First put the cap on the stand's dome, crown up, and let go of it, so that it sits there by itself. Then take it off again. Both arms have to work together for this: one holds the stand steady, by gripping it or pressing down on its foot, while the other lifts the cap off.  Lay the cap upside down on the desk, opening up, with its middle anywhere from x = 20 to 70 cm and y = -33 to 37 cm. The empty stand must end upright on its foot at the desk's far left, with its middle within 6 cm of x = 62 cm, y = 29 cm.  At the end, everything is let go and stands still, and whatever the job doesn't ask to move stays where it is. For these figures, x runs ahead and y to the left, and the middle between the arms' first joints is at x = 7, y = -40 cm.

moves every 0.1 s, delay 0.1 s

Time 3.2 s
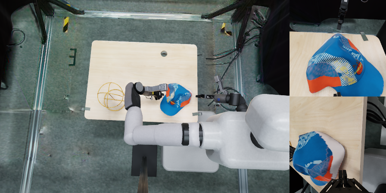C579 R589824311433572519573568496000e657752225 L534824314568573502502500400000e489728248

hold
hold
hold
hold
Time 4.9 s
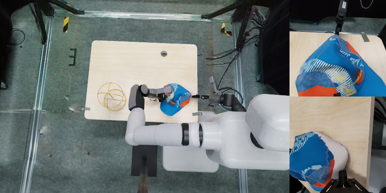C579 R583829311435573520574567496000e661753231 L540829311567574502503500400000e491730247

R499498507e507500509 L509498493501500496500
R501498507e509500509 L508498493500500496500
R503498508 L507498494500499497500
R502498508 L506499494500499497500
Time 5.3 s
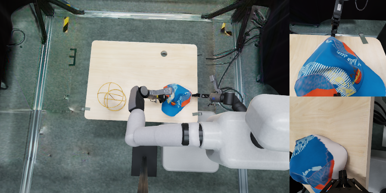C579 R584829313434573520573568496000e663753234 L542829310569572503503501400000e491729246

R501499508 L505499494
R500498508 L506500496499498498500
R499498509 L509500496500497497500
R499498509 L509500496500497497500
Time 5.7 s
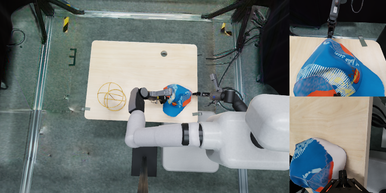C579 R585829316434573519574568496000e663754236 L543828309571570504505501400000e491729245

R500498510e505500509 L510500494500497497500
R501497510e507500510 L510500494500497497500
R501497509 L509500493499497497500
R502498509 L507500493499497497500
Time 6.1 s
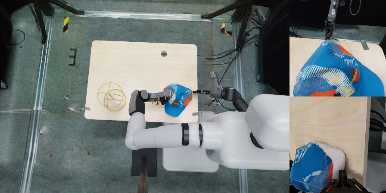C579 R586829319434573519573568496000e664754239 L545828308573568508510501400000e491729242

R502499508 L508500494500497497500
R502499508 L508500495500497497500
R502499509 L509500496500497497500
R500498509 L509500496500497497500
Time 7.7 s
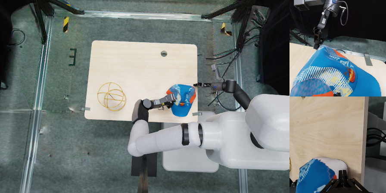C579 R587828332434573520573568496000e665753251 L555827304579557521526501403000e494732235

R496498506e503498508 L513500502501496497500
R495498502e504499505 L509500501500498498500
R498500502 L508500499500498498500
R498500505 L509500498500497498500
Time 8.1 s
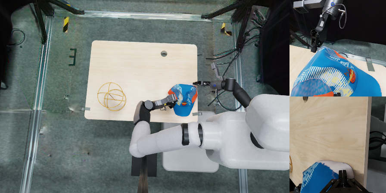C579 R586827334434572520573568496000e665752254 L558827305580554525529501404000e496733234

R498500506 L511500498500496498500
R497499508 L510499498500496498500
R496499508 L511499499501496498500
R495498506 L511500501501497498500
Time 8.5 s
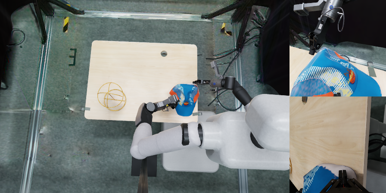C579 R586828337434573520573568496000e664752257 L562827304580552529534501406000e497734232

R495498506 L510500501500497498500
R496499507 L510500501500496499500
R497499507 L510500502500497500500
R496498506e502497509 L510500500499497500500
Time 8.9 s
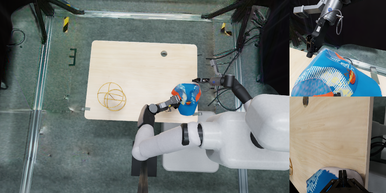C579 R585828340434572520573568496000e663752260 L566827305580550533538501408000e499735230

R495498507e502497510 L510500502499497500500
R498500506 L509500501500497500500
R496499506 L509500501
R494499506 L510500499
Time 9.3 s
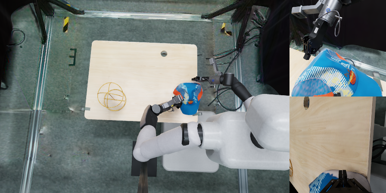C579 R584828342434573519573568496000e663751263 L569827306579550536542501409000e501736229

R494498507 L509500500
R495498507 L509501500499499500500
R493498508 L510501502
R494498507 L509500501
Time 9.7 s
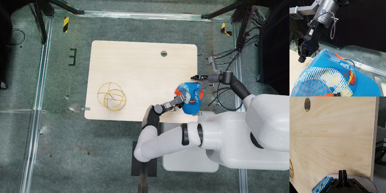C579 R583828345434573519573568496000e661750266 L572826307578550537542501409000e502737228

R494498507 L508500500
R494499506 L508500502
R493498506e501496509 L508500503
R495498504e503496508 L506500502
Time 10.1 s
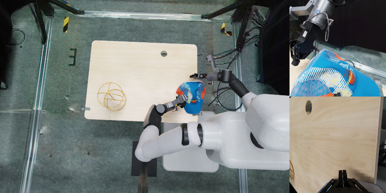C579 R581827347434572519573568495000e659749268 L575826307578550537542500409000e503737228

R498500504 L505501503
R498501505 L506501503
R497499503 L504501502
R497498501
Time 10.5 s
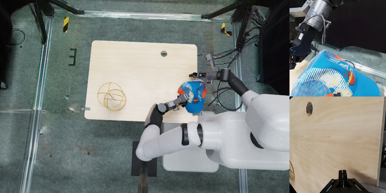C579 R580827349434573519573568496000e659748271 L578826309578550537542500409000e504738229

R497499499
R497499499
R498499499
hold
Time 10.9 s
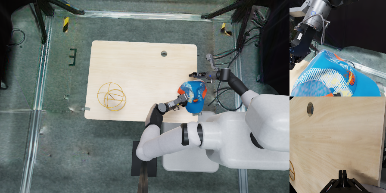C579 R580827349434572519573568496000e659748271 L578826309578550537542500409000e504738229

hold
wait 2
R502497501 L498498499
R505495502 L496496498
R514490503501501501500 L489490496
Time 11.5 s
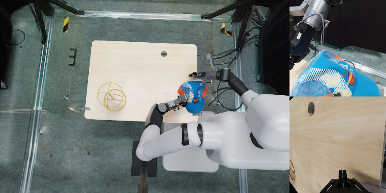C579 R580826349434572519573568496000e660748271 L578826308578550537542500409000e503738229

R522488503 L482486495501499499500
R533489500500502503500 L471484492501498498500
R539490499500502505500 L462483490501498498500
R548496494501503506500 L451485490502497498540
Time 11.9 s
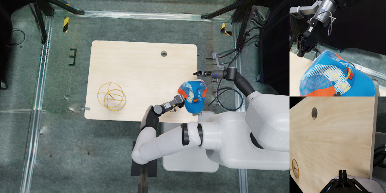C579 R589821350431569521570571496000e667748268 L569820306579548539544500410000e498732226

R551498492501504507500 L444487490502496497540
R553503488500504508540 L437493489501496497540
R551503487500504508540 L434494489502495497525
R545506479500505507540 L432495490503495496512
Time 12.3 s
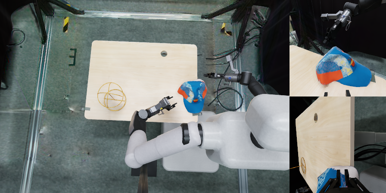C579 R607819347424560525560580495018e681747260 L547814302579541545549500413046e492725224

R539508472501505508526 L432495490502495496505
R530510461501505510513 L432496492502492498500
R526514456500505510505 L433494492502491498500
R522515451499504510500 L435495490501488498500
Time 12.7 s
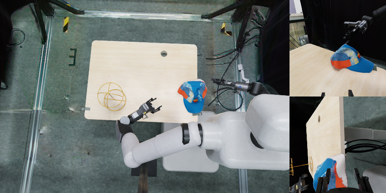C579 R620820335418547532548588493053e690744249 L521811298578534553556500417055e489723225

R521515451500504509500 L435495492501485500500
R515515452500504509500 L438495490501482500500
R508514453499504509500 L438495489500480501500
R497512457499504508500 L439496487499478501500
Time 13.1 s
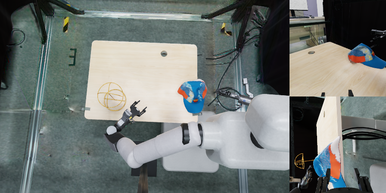C579 R627824317414533538533594493053e693743239 L495808295564531570574500432055e490723224

R489510459499504508500 L439494488499478501500
R481507461500503509500 L442493489500479500500
R478508462500503508500 L443492491500479500500
R479507468499503507500e481507483 L447492494500480501500
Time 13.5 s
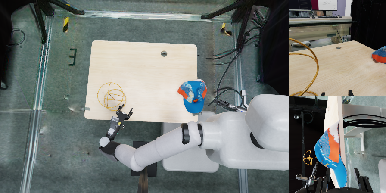C579 R622827302413522543521597492053e689744231 L470806291540532586591499458055e492723220

R481505471499503506500e482506485 L450491496500481501500
R488503482500503504500 L459492498500485500500
R492503487500501503500 L467493499500488500500
R497502494 L477494500500491501500
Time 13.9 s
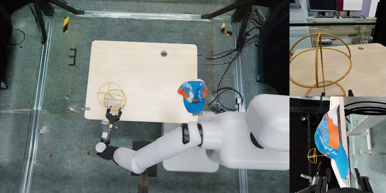C579 R615828292413516546513599492053e684746227 L452803289518533593598499482055e492722218

R499501498 L485495500500495501500
L493496501
L496497501
L498498501
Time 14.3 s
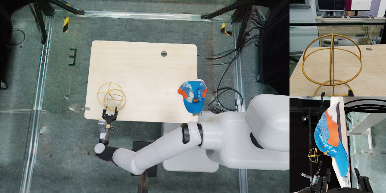C579 R614829291412515546512599492053e683747227 L447802289511533594599500488055e491721218

L498498501
L498498501
L498498501
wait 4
R497501500500501500500 L500501505500499500490
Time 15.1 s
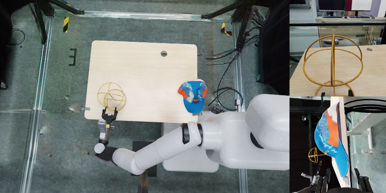C579 R614829291412515546512599492053e682747227 L447802289511533594599500488055e491721218

R494503499 L499503510500499499490
R486504497499502500500 L501506519500499499494
R481506495499503500500 L501507527
R479505498 L504506531
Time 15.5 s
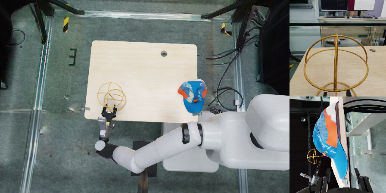C579 R611830291414515548513599492053e681748226 L446803295509533594600500491046e491722220

R480505502 L504506531
R483504506 L503505526
R484503507 L502504521
R488503506 L501503513
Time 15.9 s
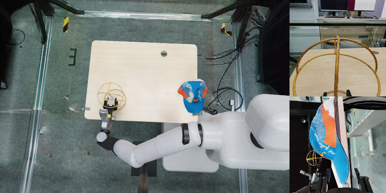C579 R604832293414515549512599491053e676750227 L447805306509532594600500491046e491725225

R490502505 L501502508
R493502503 L500501503
R494501501
R497501499500500500460 L501501500500500500460
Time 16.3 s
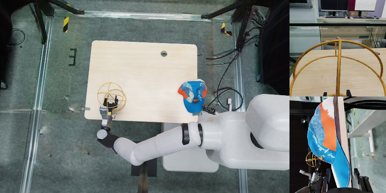C579 R601832295414515549512599491053e674751229 L447806309509532594600500491046e491725227

R498501499500500500460 L501501499500500500460
R499501499500500500460 L501501499500500500468
R499500499500500500477 L501501499500500500488
R499500499500500500489
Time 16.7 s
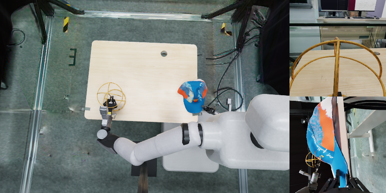C579 R600832295414515549512599491011e673751229 L447806309509532594600500491004e491725227

R499501499500500500489
R499501499500500500489
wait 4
R499497500499499500490 L500498500
R499493500 L500495500
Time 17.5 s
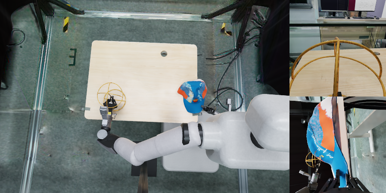C579 R600832295414515549512599491011e673751229 L447806309509532594600500491004e491725226

R500486501500498500490 L504490503
R500481502499498501490 L507486507500501501497
R499472504499497502490 L517486513500504501497
R498467504499496502490 L525488518501506500497
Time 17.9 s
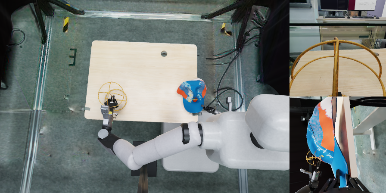C579 R599826295412516546512599490011e677749226 L450803310509533594600500490004e489721223

R497463509500496502490 L533491523501507500497
R496460511500496501490 L537494527501507500497
R495457516499496501490 L540495528501508500497
R494456518499496502490 L540496528501508500497
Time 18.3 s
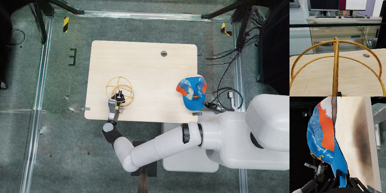C579 R597812299410515540512599488011e684745223 L464802318518534592598500481004e487717222

R493455522500496502490 L540495529502508500497
R493455523500497502490e501500500 L540494530502508499497
R493453525501497502490e497502502 L539494530501507499497
R492452526501497502490 L539494530502507500497
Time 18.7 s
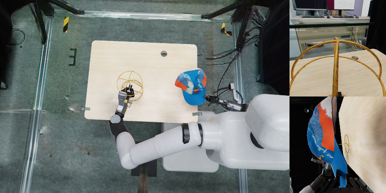C579 R594795306407515534511599487011e686744223 L480802328528534590595499470004e486718225

R491452526500497502490 L540494530502508500497
R491451527501497502490 L539494531502507500497
R490453526501496502490 L539493531502507500497
R489454526501496502490 L540493530502507499497
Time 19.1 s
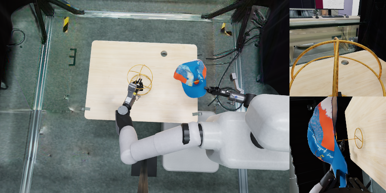C579 R590778316405514529510598485011e685746227 L496802338538534586592500460004e487721229

R485458527501497502490 L539493530502507499497
R481462527501497502490 L539493530502507499497
R476468526501496502490 L534495527502506500497
R473473526500495502490e491504543 L530498524502505500497
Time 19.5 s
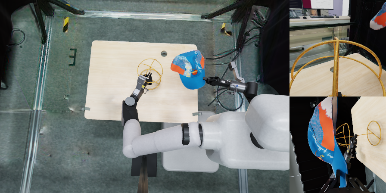C579 R583764326404512524509598485011e681749238 L512802348547534582587500451004e489726235

R471477526500495502490e490501545 L519502518501503499497
R471481527500495502490 L511505513501502499497
R474483522500496502490 L504506507
R478485518500497501490 L501504504
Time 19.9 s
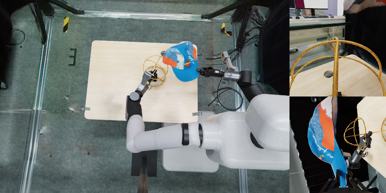C579 R572756336402511517508598484010e676750253 L520805353551534579585499447004e492730239

R485489512 L499501503
R490492509500499501490 L499500502
R496496504e502497510
R498497502e505497506
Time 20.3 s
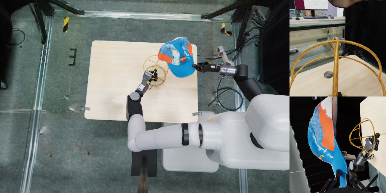C579 R567753340402510515507598484010e672750260 L520806354551533580585500447004e493732240

hold
R501498500
R501498500
R501498500
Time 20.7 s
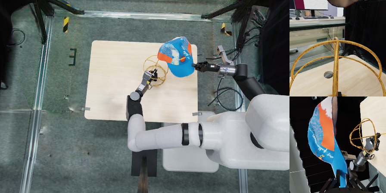C579 R566753340402510515508598484010e672749262 L520806354551533580585500447004e493732241

hold
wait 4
R495501500
R491501500500499498490
R479503498499499495490
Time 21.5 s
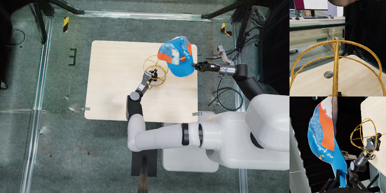C579 R566753340402510515508598484010e672749262 L520806354551533580584500446004e493732241

R471502498499499494490
R463502495499498494490
R461504496498498493490
R465511494498498494490
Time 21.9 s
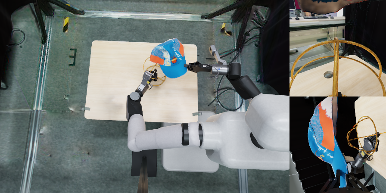C579 R554755340403520513517597481010e666749266 L520806354551533580584500446004e493732241

R471516494500499495490
R479525493
R484528492e496499503
R488532492e500499503
